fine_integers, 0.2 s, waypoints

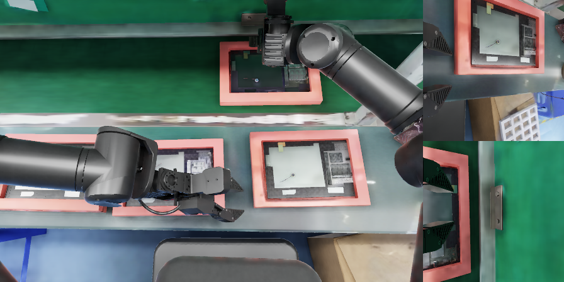R 670 -113 133, 58 0 -82, 0 -100 0, 45. L 237 -27 95, 1 -61 -79, -100 -3 1, 44. Camera 149 1 852, 30 5 -95, 2 -100 -4
66962,-11326,13322,-29933,-31,-9523,4487,23691,-2654,9510,18671,-18162,6344,4441

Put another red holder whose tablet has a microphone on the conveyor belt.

66950,-11349,13310,-29928,-37,-9520,4470,23911,-5146,9349,18634,-18237,6317,4508
